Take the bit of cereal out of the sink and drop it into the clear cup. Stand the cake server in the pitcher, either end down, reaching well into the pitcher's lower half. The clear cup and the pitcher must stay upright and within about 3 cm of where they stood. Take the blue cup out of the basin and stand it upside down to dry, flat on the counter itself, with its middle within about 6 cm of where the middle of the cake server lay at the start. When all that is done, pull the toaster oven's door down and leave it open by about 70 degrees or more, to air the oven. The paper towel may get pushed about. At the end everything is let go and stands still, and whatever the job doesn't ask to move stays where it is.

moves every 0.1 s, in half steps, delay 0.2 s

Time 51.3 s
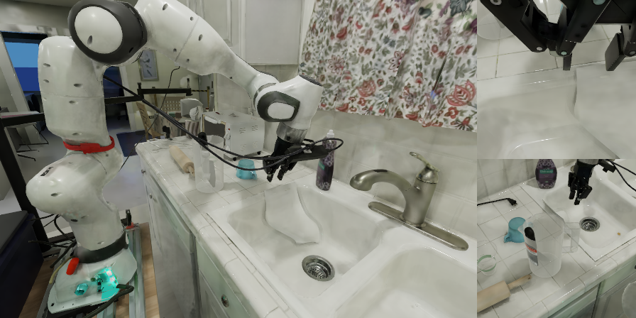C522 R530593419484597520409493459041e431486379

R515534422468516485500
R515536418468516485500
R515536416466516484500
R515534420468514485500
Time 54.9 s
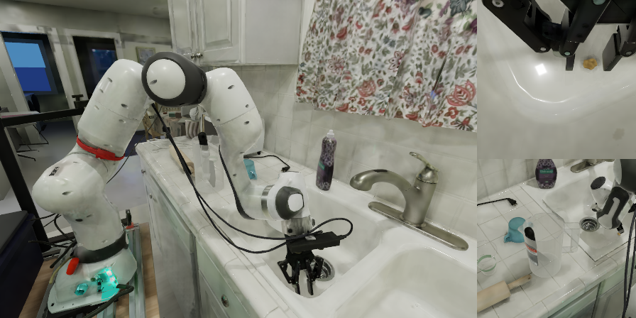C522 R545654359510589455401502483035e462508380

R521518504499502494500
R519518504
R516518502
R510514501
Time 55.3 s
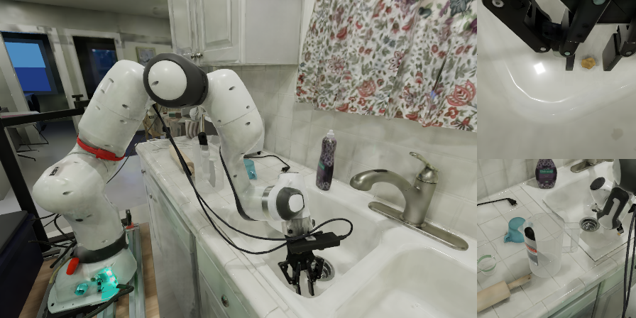C522 R547654359511588455401504484035e463509381

R506508499
hold
hold
R500494500
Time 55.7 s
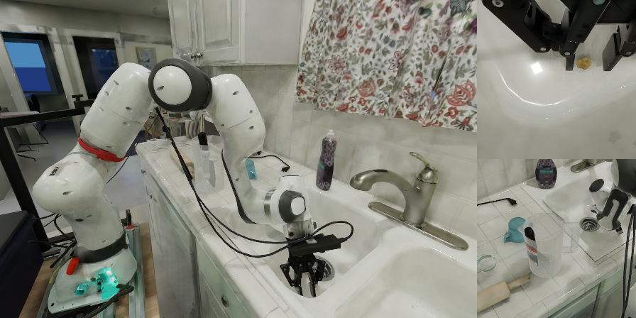C522 R548657359511588454401505484035e465511381

R498496500
R496496500
R496496500
R496496500
R496496500
R496496500
R496496500
R496496500
R496496498
R496498498
R496498498
R494500499
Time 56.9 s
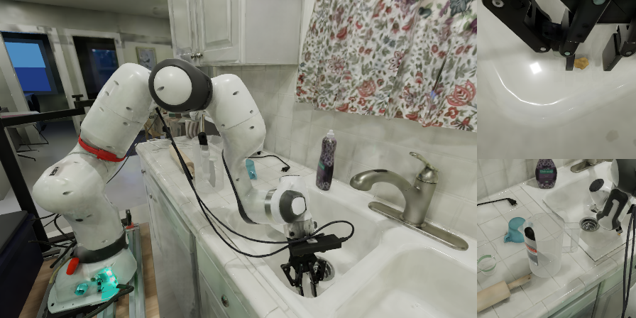C522 R549656359512588454401505484035e465511381

R494500499
R496500498
hold
hold
hold
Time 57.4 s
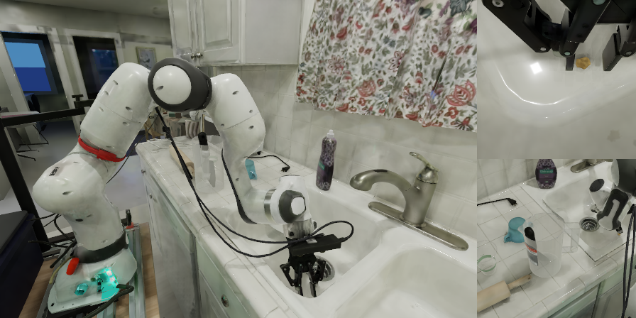C522 R548656359512588454401505485035e465511381

hold
R502512498
R505522493
R505524493
R507530491
R509534493
R511536493
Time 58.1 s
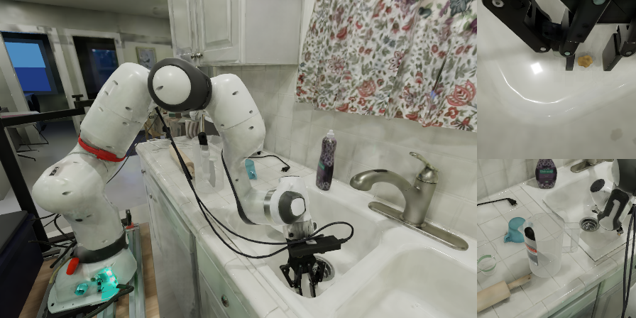C522 R547657358511588455401505485035e465511380

R515536492
R517534492
R521532492
R523532493
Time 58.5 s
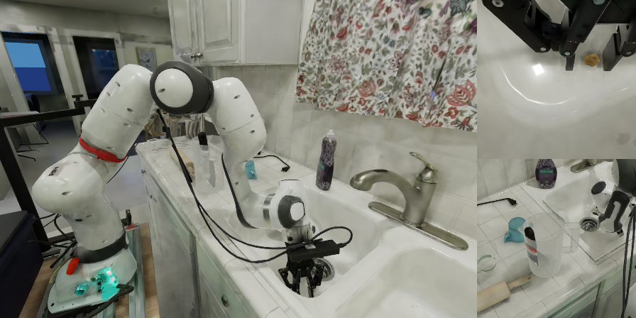C522 R546660357511589455401504484035e466512380

R524528495
R522524496
R522520496
R522516496
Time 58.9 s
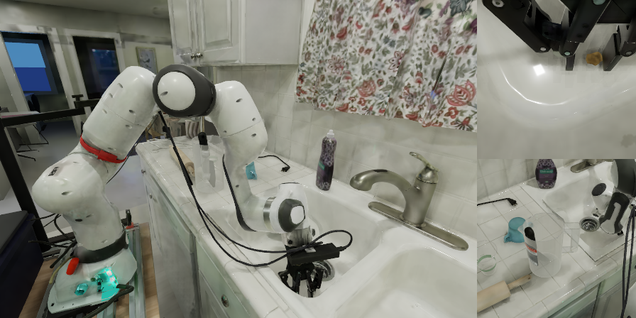C522 R546662357510589455401503484035e467514380

R522516496
R522516498
R518514498
R512512499
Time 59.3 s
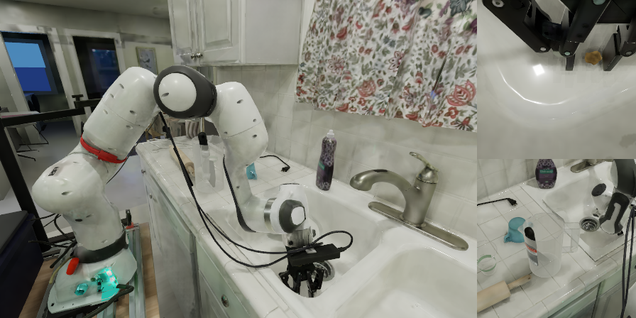C522 R547662357511589455401504484035e468515380

R508506499
R504502502
R500496502
R496498502
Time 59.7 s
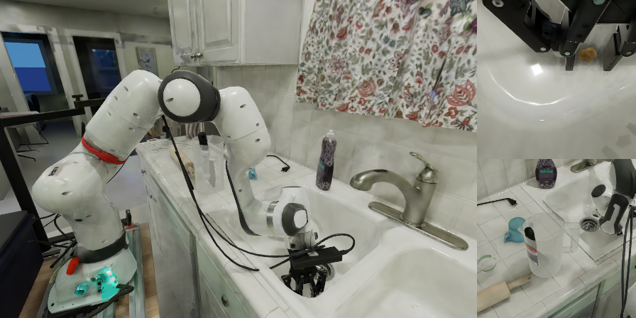C522 R549664356512588455401505484036e469517380

R496496502
R496496500
R496498500
R496498500
R496498498
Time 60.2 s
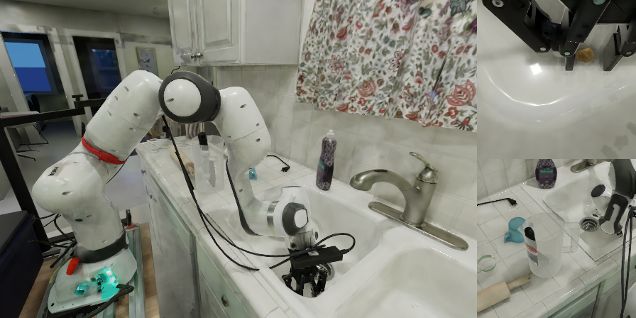C522 R550664356512588455401505484036e469517381

R496498498
R496498498
R496498500
R496498500
R496498500
R494498501
R496498500
R496498500
R498496502
R498496500
R498496500500500500465
R498500500500500500465
R498500500500500500468
R500502500500500500477
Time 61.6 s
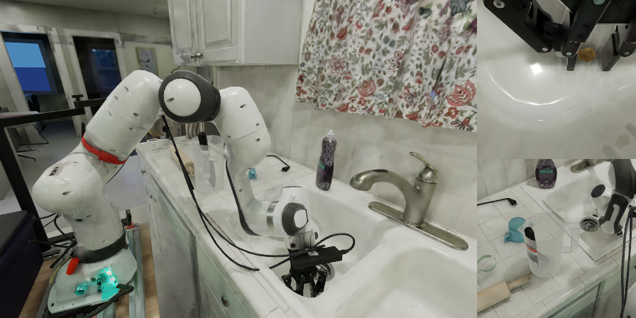C522 R549664356512588454401505484023e469517381

R500502500500500500482
R500502500500500500482
R500502500500500500482
hold
hold
hold
hold
hold
hold
R500504498
R500504498
R500500500
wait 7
R500486502
R498474504
R496440515502504500490
R493410525504506500490
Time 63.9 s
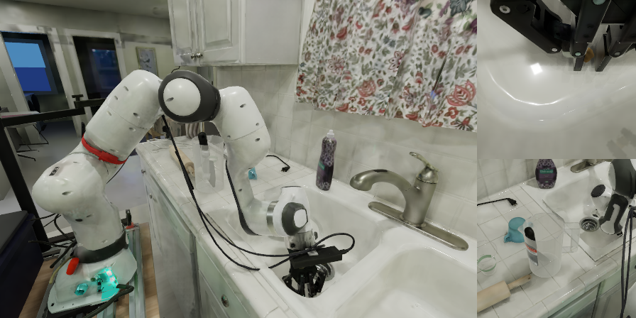C522 R549664356512588454401505484019e468515381

R487376544508514499490
R478354559514520500490
R468346574518526500490
R459348583522530502490
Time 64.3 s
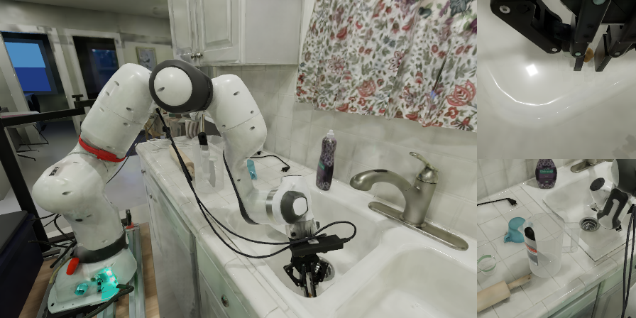C522 R550651361512589456401509491019e462508381

R450362590524532501490
R442374597528532501490
R437384604528534501490
R436390610528536501490
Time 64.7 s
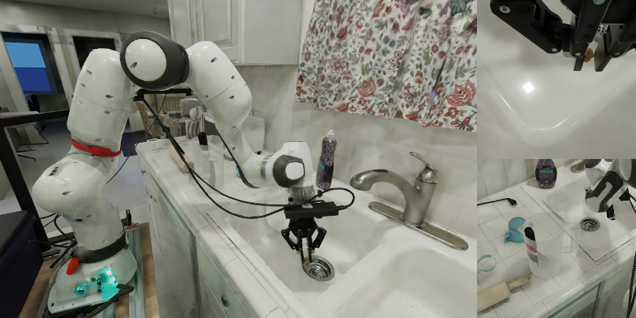C522 R547630375508593464401512508019e450497380

R434392612528538501490
R436394616530540499490
R435396618530538499490
R433398620530538499490
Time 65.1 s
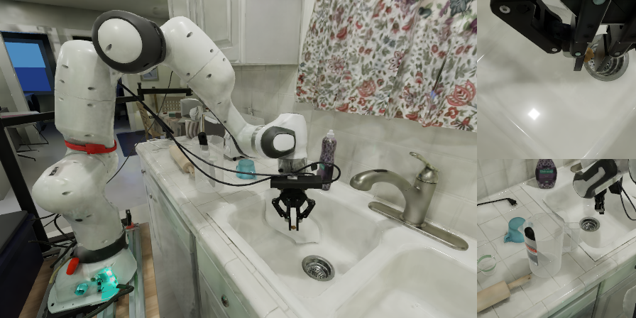C522 R539614392504597477405511528019e438489381

R436412610526532499490
R440426597522526498490
R443438587520522498490
R455456563516518500490
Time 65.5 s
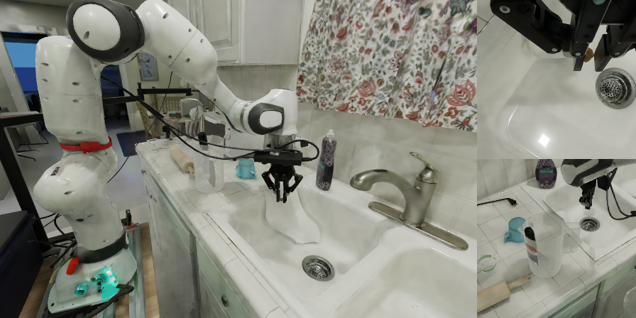C522 R532601409505599489411509546019e427485381

R455458561516516500490
R455458567518516500490
R450454578520518500490
R457458567516514500490
